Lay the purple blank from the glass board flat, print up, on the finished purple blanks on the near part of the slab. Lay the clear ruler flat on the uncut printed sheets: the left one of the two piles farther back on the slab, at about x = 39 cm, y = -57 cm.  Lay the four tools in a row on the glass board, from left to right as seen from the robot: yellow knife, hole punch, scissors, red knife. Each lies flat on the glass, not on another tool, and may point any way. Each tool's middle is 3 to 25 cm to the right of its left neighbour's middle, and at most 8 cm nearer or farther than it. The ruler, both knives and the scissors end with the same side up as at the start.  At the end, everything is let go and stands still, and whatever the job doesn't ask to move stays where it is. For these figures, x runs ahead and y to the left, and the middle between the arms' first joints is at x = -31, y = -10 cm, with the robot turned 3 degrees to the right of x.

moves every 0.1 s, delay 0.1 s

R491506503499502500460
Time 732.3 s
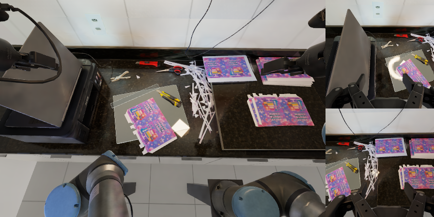C565 R586591323500588547600501499088 L407590328504588548600497497088

R482513505498504501460
R464526511496508502460
R453534515495511503474
R443540518495513503489
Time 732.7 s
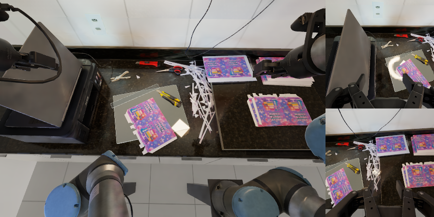C565 R578597326501590545600503492051 L407590328504588548600497497088

R443541518495513503500
R442542517495513503500
R442541518494513503500
R441541518494513503500
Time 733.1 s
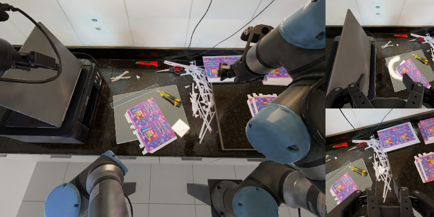C565 R557612332504592538597506475045 L407590328504588548600497497088

R442541518494513503500
R442541517495513503500
R441541517495513503500
R441540518495513503500
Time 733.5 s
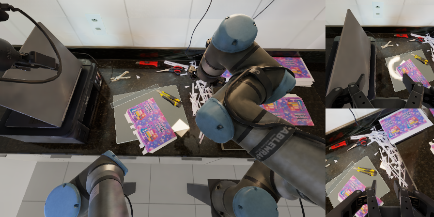C565 R536628339507595530591507459045 L407590328504588548600497497088

R441540518494513503500
R441540518494513503500
R441541517494512504500
R441541517495513504500
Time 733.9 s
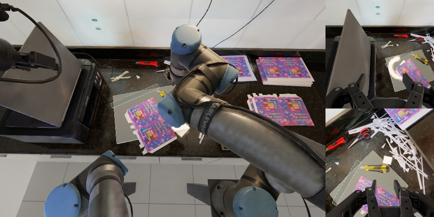C565 R514642346507597522582507444045 L407590328504588548600497497088

R441542517495513503500
R441542517495513503500
R442543517494513503500
R444544517494513503500
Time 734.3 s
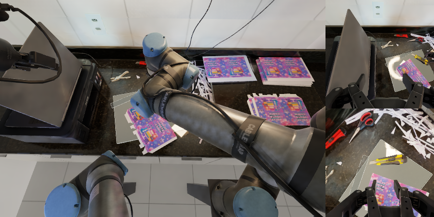C565 R493658352506599515572506431045 L407590328504588548600497497088

R444545517494513503500
R445546516495513503500
R445547516495513504500
R447547515495513503500
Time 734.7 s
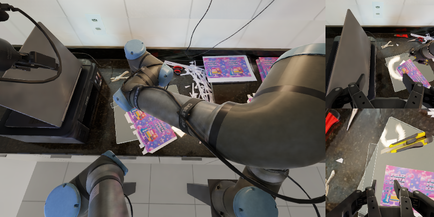C565 R473674359504600507559503419045 L407590328504588548600497497088

R449546514495512503500
R462535510496509502500
R473525507497506502500
R488511503498503501500
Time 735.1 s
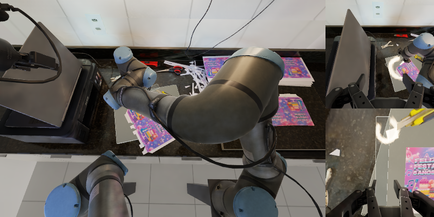C565 R457689364501600501547501412045 L407590328504588548600497497088

R494505501
R500501500
hold
hold
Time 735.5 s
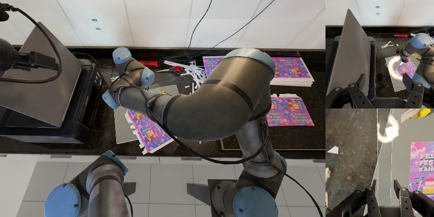C565 R455691365500600500545500411045 L407590328504588548600497497088

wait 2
R499501500
R498501499
R497501499
R497501498
R497501498
R497501498
R497501498
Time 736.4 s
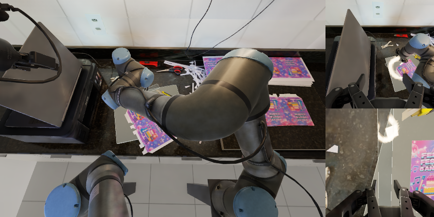C565 R454691364500600500545500411045 L407590328504588548600497497088

R496501498500501500500
R496501498
R497501499
R497501499
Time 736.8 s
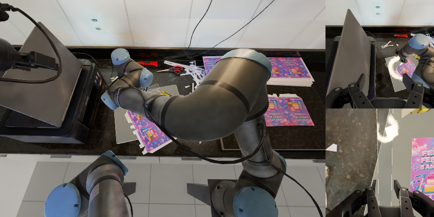C565 R453692364500600500544500410045 L407590328504588548600497497088

R497501499
R497502499
R498502499
R499503499
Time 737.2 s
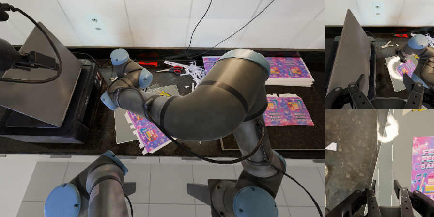C565 R452692364500600500544500410045 L407590328504588548600497497088

R499503499
R500503499
R500502499
R500502499
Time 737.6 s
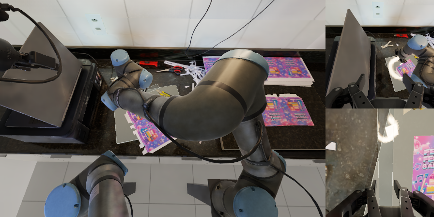C565 R452693364500600500544500410045 L407590328504588548600497497088

R500502499
R499502499
R499502499
R499502499
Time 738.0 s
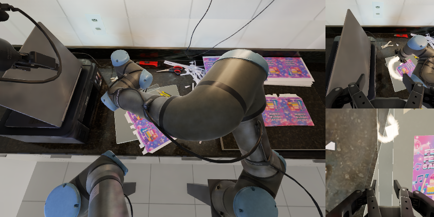C565 R452694364500600500544500410045 L407590328504588548600497497088

R500502500
R500500500
hold
R500499500
R500498500
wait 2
R500499500500500500460
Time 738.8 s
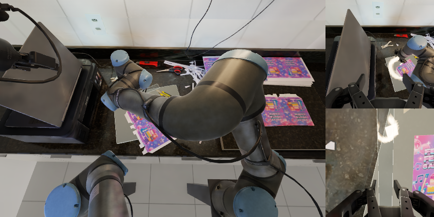C565 R452694364500600500544500410045 L407590328504588548600497497088

R500499500500501500460
R500499500500501500460
R500500499500501500466
R500500500500500500466
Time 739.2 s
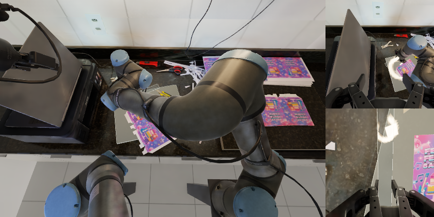C565 R452693364500600500543500410034 L407590328504588548600497497088

R500500500500500500466
R500487500
R500475499
R516462502
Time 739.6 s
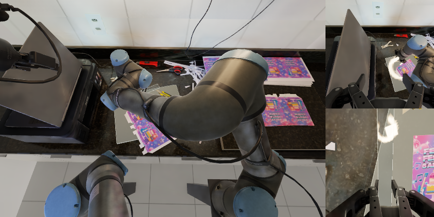C565 R452691364500600499543499410034 L407590328504588548600497497088

R531459504
R555470506
R565483507
R574492508500501500490
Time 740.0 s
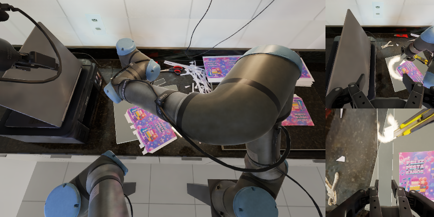C565 R465680365500600499544499410034 L407590328504588548600497497088

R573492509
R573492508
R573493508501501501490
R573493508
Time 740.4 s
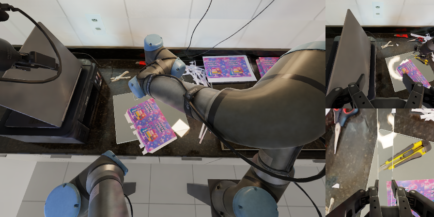C565 R492677367500600499543499410034 L407590328504588548600497497088

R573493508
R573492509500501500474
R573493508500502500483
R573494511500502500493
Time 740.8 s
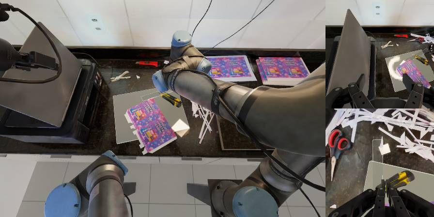C565 R519675370500600500541500409003 L407590328504588548600497497088

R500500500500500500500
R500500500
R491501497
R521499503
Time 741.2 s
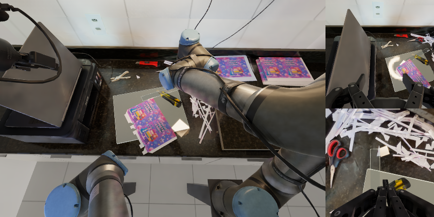C565 R526675371500600500541500409000 L407590328504588548600497497088

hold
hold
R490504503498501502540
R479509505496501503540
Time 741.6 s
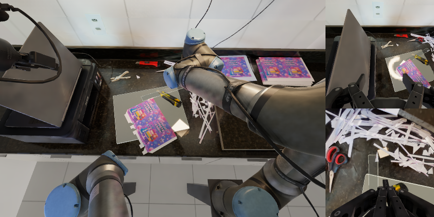C565 R528675371500600500541500409000 L407590328504588548600497497088

R463518509493500505540
R455524510491499506532
R465526508493499505521
R480525502496500503509
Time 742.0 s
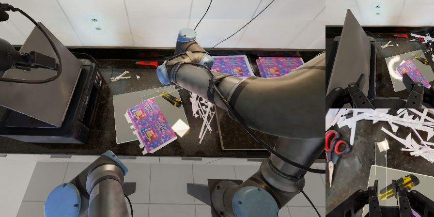C565 R516680375493599491541495409041 L407590328504588548600497497088

R494515499
R497508499
R500502499
R500502499
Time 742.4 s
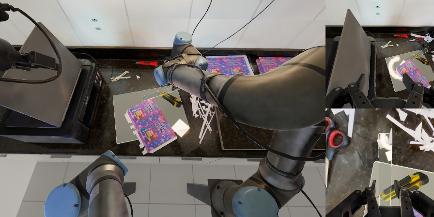C565 R513685375491599490541494409046 L407590328504588548600497497088

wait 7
R499507499
R498513498499500499500
R498517498
R498516498
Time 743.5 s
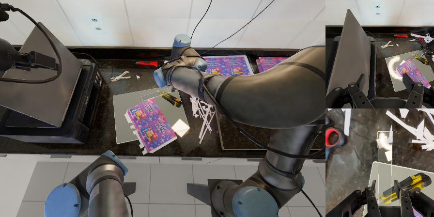C565 R512688374492599489541493409046 L407590328504588548600497497088

R499510500500500500460
R500505500500500500460
R501500501500500500460
R501500500500500500466
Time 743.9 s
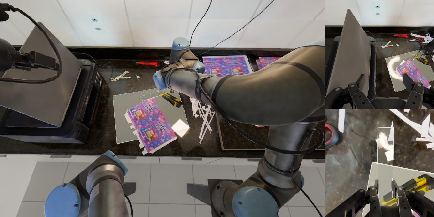C565 R512692374492599488541492409034 L407590328504588548600497497088

R501500500500500500466
R501500500500500500466
R501487501502500499490
R501475501504500498490
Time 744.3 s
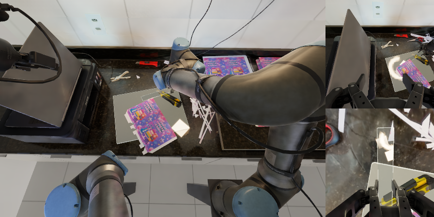C565 R512692374492599488541492409034 L407590328504588548600497497088

R510456501508500495490
R519447501511500492490
R543459502509500494490
R560478502504500497490
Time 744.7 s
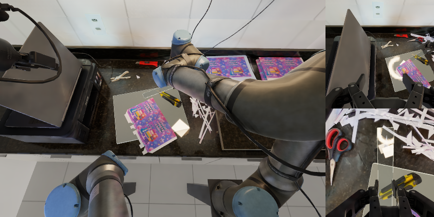C565 R517677374499600498541498409034 L407590328504588548600497497088

R574492503
R573492504
R572494510
R571495515
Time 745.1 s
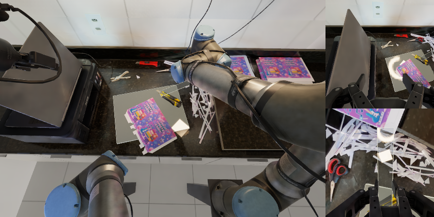C565 R542674375501600499541499409034 L407590328504588548600497497088

R569497523
R568499528
R565501534
R564501536
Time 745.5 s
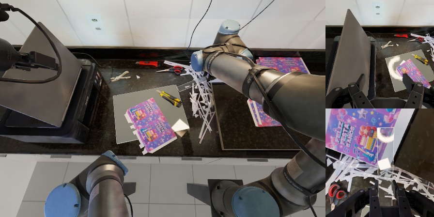C565 R567673383501600499541499409034 L407590328504588548600497497088

R562502538
R563501538
R562502538
R563502538
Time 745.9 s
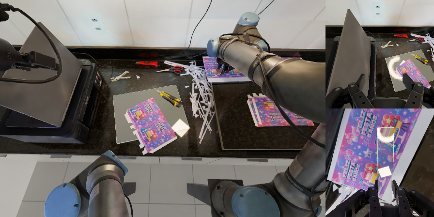C565 R590674397501600499541499409034 L407590328504588548600497497088

R556504534
R549505530
R533512522
R523518518
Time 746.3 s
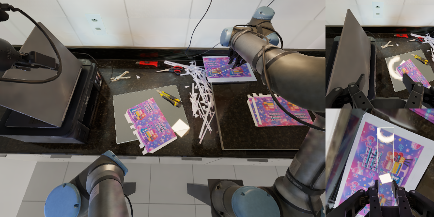C565 R610675408501600499541499409034 L407590328504588548600497497088

R510518510
R506514506
R502507502500500500514
R502504500500500500514
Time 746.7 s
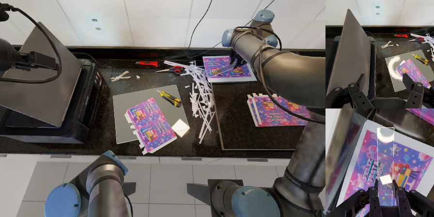C565 R614681412501600499541499409034 L407590328504588548600497497088

R501501500500500500514
R501500500501500500509
hold
hold
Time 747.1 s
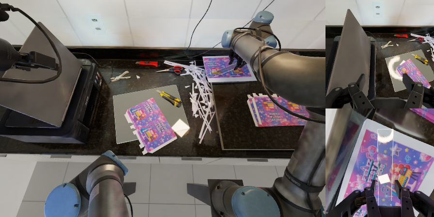C565 R614682412501600499541499409048 L407590328504588548600497497088

R501497501
R500498500
R500498500
hold
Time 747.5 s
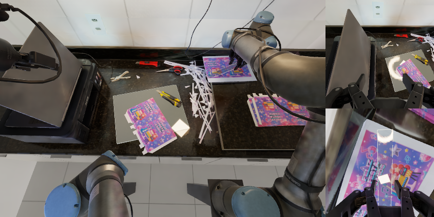C565 R614682412501600500541500409048 L407590328504588548600497497088

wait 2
R500487499500498500500
R500474497500496500500
R487465484500487500482
R473466472500481500482
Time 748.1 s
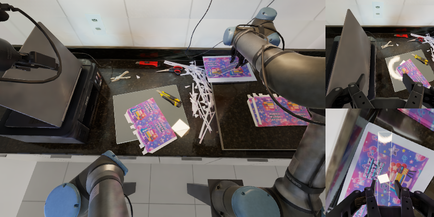C565 R614676411501600500544500410048 L407590328504588548600497497088

R454478462499476500483
R446488460499477500500
R441496459500477500500
R442496459500478501500
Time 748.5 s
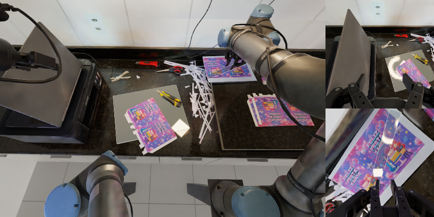C565 R598669398501600499568499426030 L407590328504588548600497497088

R442497459500478500500
R442497459500478500500
R441499459500477500500
R442500458500477500500
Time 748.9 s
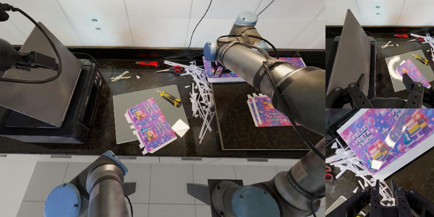C565 R576667383500600500585500448030 L407590328504588548600497497088

R441503458500477500500
R441504458500477500500
R442506459500477500500
R442507459500477500500
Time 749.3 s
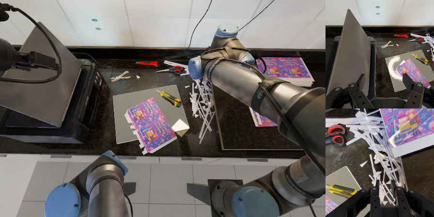C565 R555668368500600500597500475030 L407590328504588548600497497088

R443509459500478500500
R443511459500478500500
R443513459500478500500
R443514459500477500500
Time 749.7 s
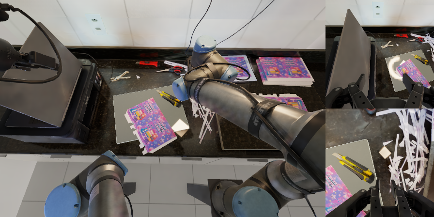C565 R534672353500600500600500503030 L407590328504588548600497497088

R443514459500477500500
R443514459500477500500
R446514461500479500500
R449514463500480500500
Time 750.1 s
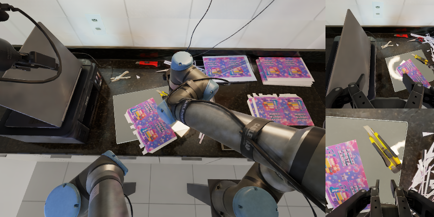C565 R512676338500600500595500532030 L407590328504588548600497497088

R464511473500486500500
R477508483500491500500
R492504493500496499500
R496503497
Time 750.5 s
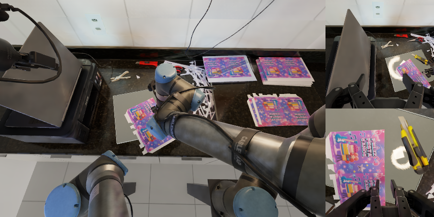C565 R500679330499600500588500547030 L407590328504588548600497497088

hold
hold
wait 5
R501511500
R502523500
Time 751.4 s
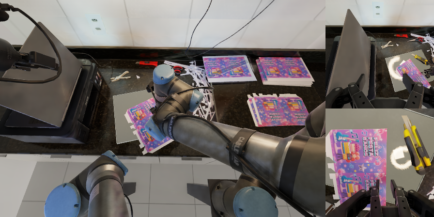C565 R499680329500600500588500548030 L407590328504588548600497497088

R502530500
R502528500
R502521501
R502516500
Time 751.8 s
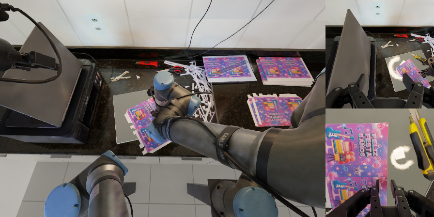C565 R500690329500600500588500548030 L407590328504588548600497497088

R501508500500501500470
R501504500500501500470
R501501500500501500471
R501501500500500500486
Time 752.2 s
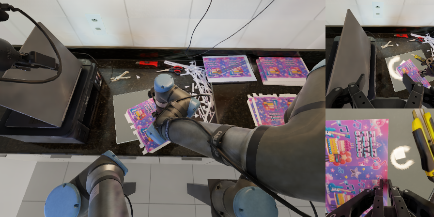C565 R500693329500600500588500548011 L407590328504588548600497497088

R501501500500500500492
R501501500500500500492
R501501500499500500492
hold
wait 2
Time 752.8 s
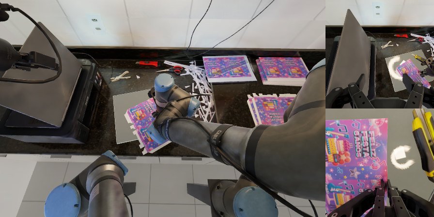C565 R500693329500600499588500548009 L407590328504588548600497497088

hold
R500489500
R500478500
R499459500
R499449501
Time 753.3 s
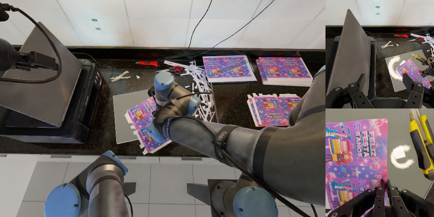C565 R500688329501600499588500548009 L407590328504588548600497497088

R499434501
R499428501
R499423501
R499423501
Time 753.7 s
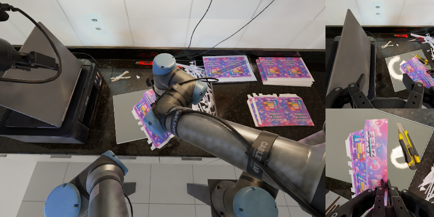C565 R500665329501600499588500548009 L407590328504588548600497497088

R506425499
R513426496
R534441490501496501492
R550454485501492501492
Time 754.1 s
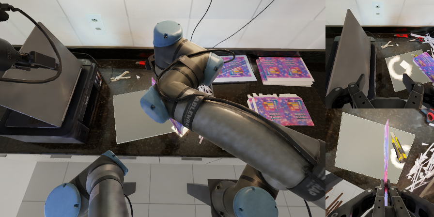C565 R503639328501600499588500548009 L407590328504588548600497497088

R566471481501490501492 L508507503499498499472
R569477480500491500492 L516514505498495499472
R571486479500491500492 L533529510496491498473
R571490480500491500492 L542539513494488498488
